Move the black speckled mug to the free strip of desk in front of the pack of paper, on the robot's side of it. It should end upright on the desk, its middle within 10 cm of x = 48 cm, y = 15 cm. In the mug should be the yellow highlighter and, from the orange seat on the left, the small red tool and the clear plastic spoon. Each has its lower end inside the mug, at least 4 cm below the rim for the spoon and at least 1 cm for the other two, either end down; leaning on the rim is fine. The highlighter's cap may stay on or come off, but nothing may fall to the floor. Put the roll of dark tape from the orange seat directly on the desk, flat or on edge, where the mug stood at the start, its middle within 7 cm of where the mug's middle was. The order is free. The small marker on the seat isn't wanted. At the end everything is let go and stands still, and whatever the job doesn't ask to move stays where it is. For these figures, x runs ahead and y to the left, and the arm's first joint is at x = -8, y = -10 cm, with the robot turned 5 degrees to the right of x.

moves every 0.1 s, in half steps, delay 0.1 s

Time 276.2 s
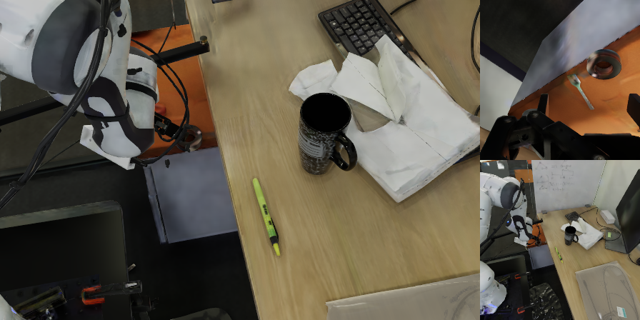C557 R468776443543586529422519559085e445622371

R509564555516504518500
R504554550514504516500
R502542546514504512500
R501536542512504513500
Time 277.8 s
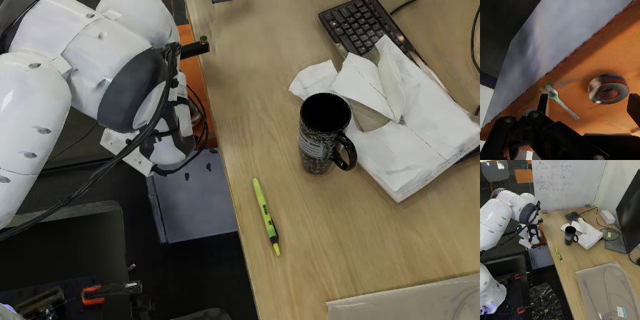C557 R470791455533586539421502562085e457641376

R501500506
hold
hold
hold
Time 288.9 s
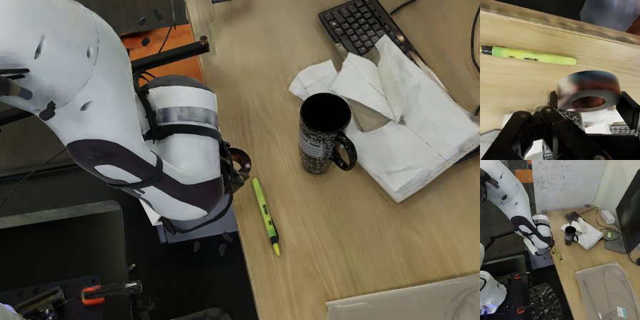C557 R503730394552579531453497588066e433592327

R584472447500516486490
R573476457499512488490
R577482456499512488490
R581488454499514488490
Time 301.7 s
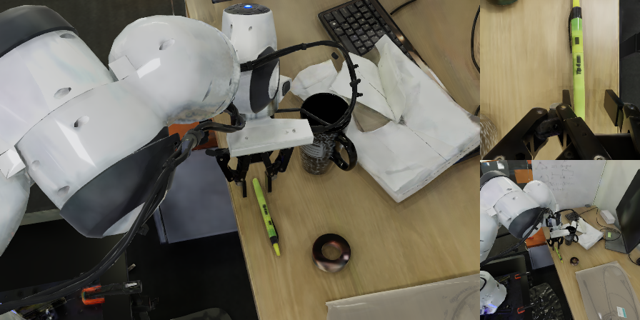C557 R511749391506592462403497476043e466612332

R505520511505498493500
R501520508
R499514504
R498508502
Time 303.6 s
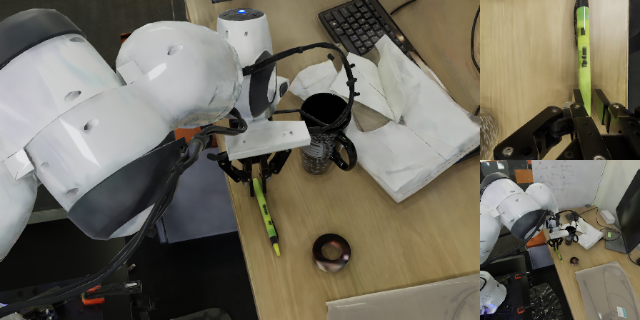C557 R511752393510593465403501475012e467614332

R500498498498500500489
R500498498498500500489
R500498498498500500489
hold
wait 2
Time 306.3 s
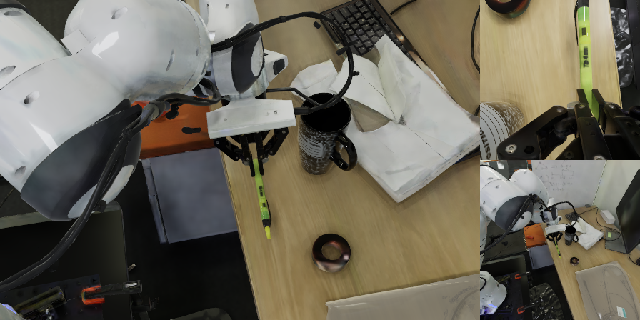C557 R510738396519593468402517494012e456604332

R468462502522542467490
R480452504524542467490
R489446507524540465490
R501434510526538465490
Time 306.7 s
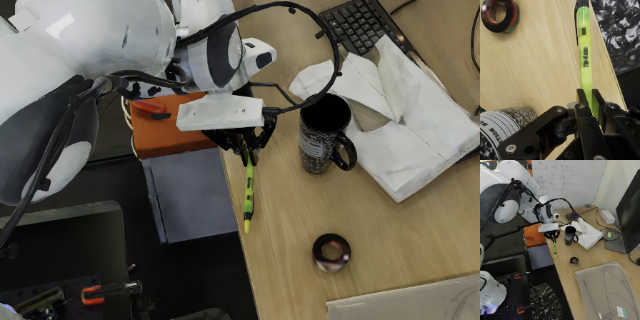C557 R508732398527592472407532516012e447599332

R510428513528538464490
R520418514528536464490
R526414513530536466490
R532408514530536466490
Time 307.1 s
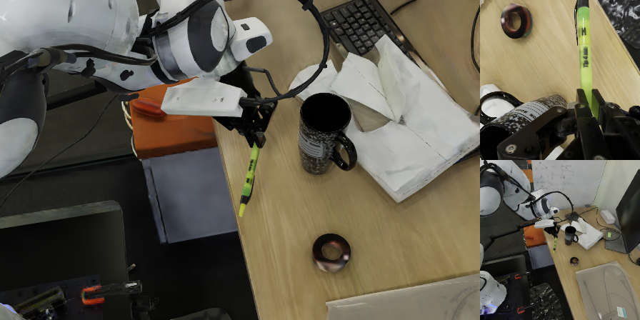C557 R513720401538589477419544537012e437595332

R536406514530536468490
R542404513530534468490
R548402516532534470490
R557400517534534469490
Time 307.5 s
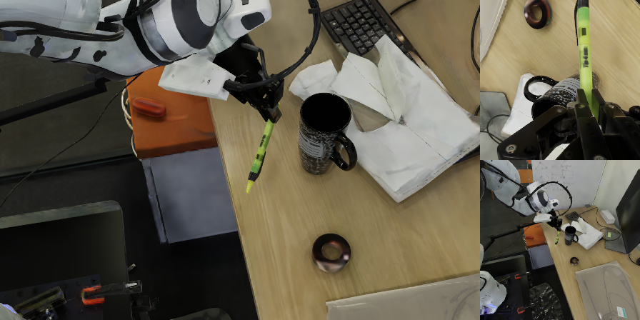C557 R519705404550585481435551556012e428592331

R563400518535532471490
R565406518535532471490
R569410518535532471490
R568418516537532471490
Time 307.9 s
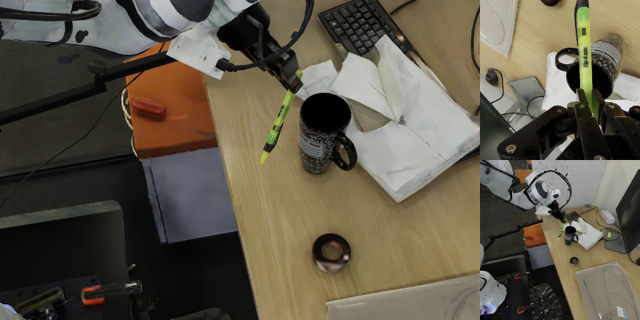C557 R527689408559579485454549574012e423591330

R570426515537530473490
R568436512539530475490
R566446512541530475490
R562462508543528476490
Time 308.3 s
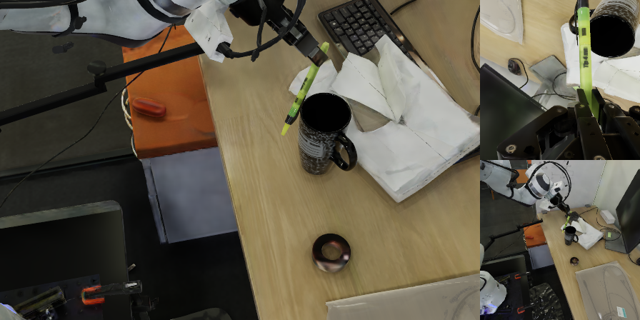C557 R535677410568573488474539588012e422590330

R555476505542526481490
R543492503533518488490
R538502501533516490490
R537508503533514490490
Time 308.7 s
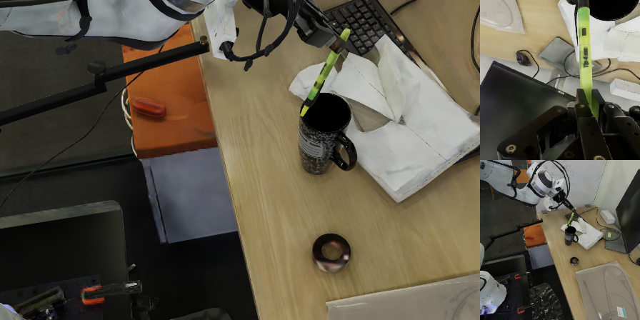C557 R541672410573568491488525596012e422590329

R537512503533512490490
R534516502531512492490
R530520500530512494490
R530522500530510494490
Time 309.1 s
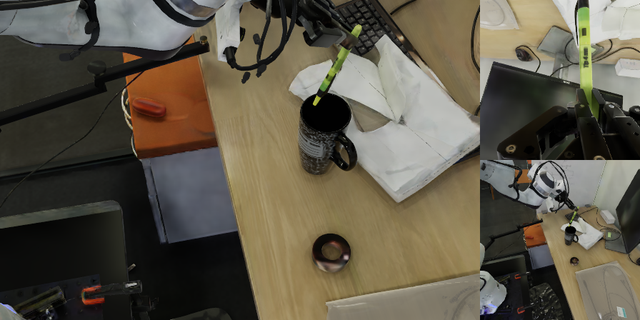C557 R545670410577564494497512599012e423590329

R527522503528508495490
R522524501520504498490
R514526502512502500490
R510526503508498503490
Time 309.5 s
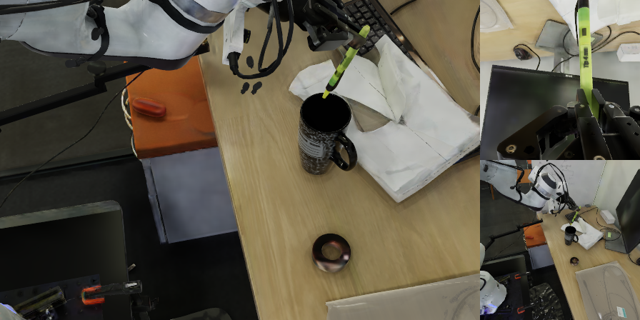C557 R547670410579561496503503600012e424591329

R508526503506498503490
R508524503504496503490
R508524503504496503490
R508524501
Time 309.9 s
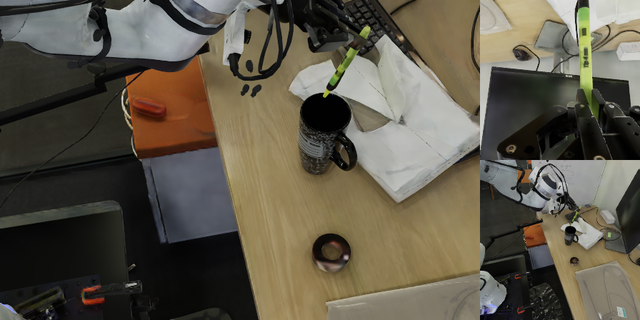C557 R547671410579562498502501600012e425591329

R506518501
R502510502
R498502502
R496496502
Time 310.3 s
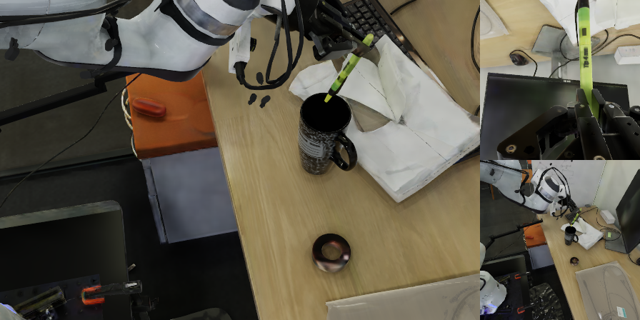C557 R549674410578563499501500600012e427591328

R496494502
R498494500
R500494496
R501494496
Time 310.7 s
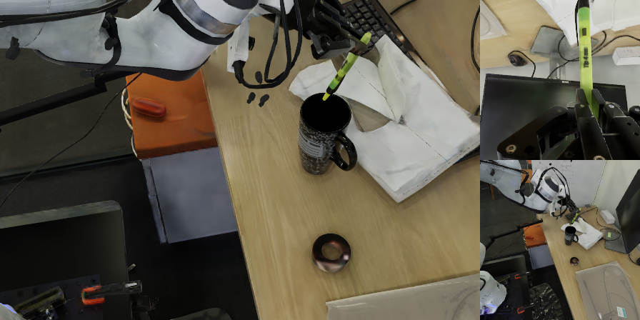C557 R548674411578563500501500600012e427591328

R501494496
R500494496
R500494498
R500494498
R500496498
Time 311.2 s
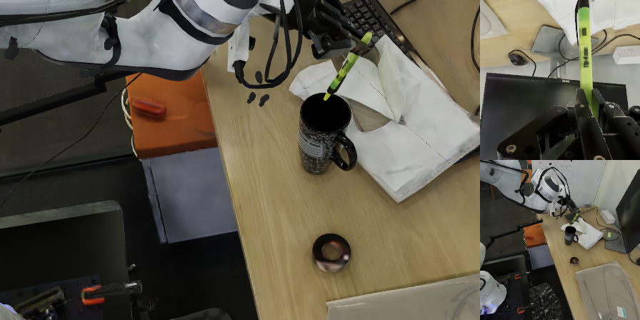C557 R548673411578563500501500600012e427591328

hold
hold
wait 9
R496532500
R494562501
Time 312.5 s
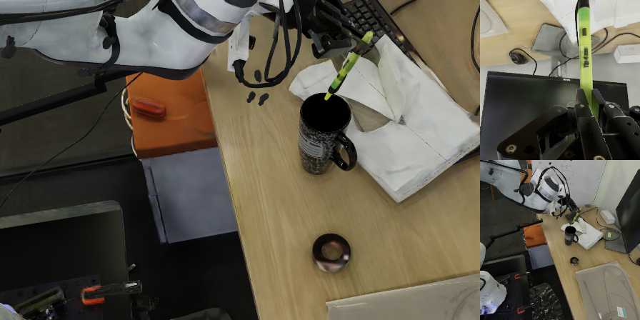C557 R548673410578562499501500600012e427591328

R494568501
R493588505
R493596509
R493582511
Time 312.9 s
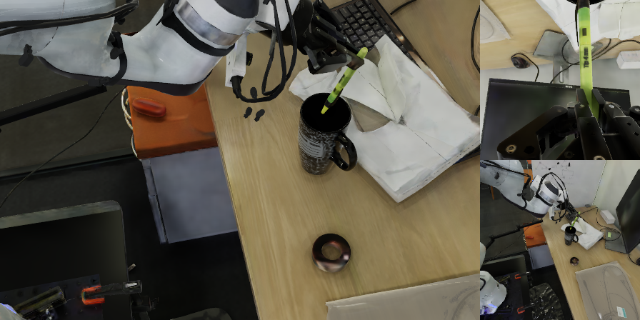C557 R548681409579562498501501600012e430592328

R492590513
R492592513
R492580513
R490586513
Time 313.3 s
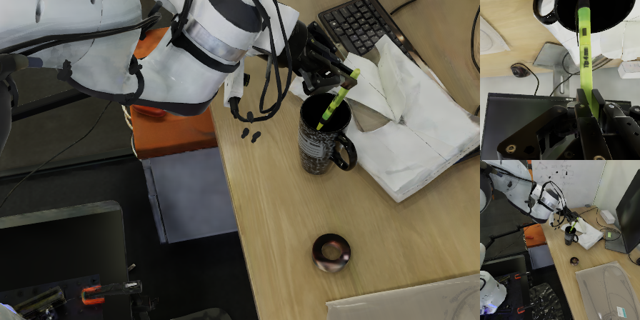C557 R546694409578562498501501600012e437594329

R492584513
R492580513
R493564511
R495556511
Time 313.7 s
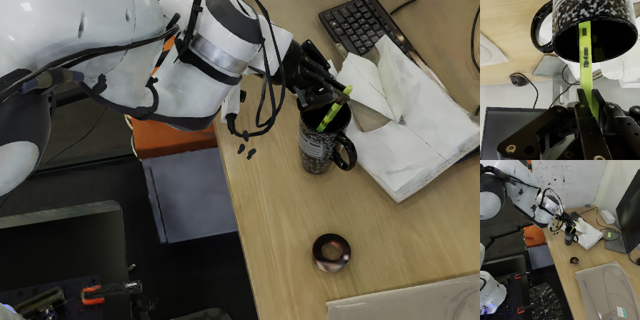C557 R545704409578562498501501600012e443596329

R495548509
R497546508
R495544509
R495540509
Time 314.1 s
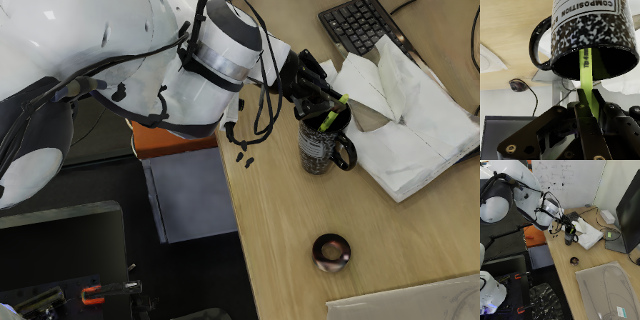C557 R545708409578562498502501600012e446598330

R495538509
R497536508
R497536506
R497534506
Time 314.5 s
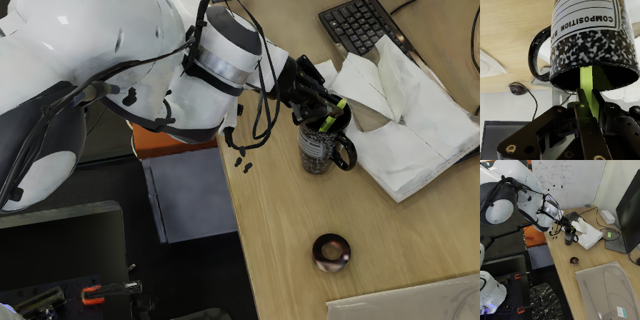C557 R544712409578562498502501600012e449599330

R497528506
R497522508
R499518508
R499514508
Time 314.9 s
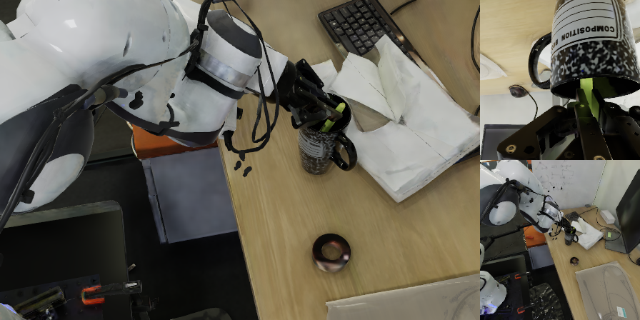C557 R544713409578563498502501600012e450600330

R499514508
R499514508
R499514508502500500515
R501510506502500500515
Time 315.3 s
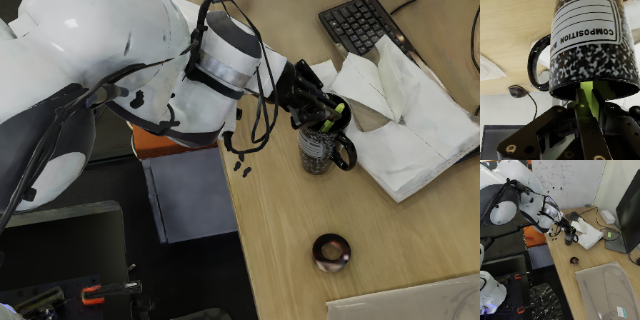C557 R544714410578562499501500600012e450600331

R502506504500500500515
R504500503500500500505
R504498503
R502498502
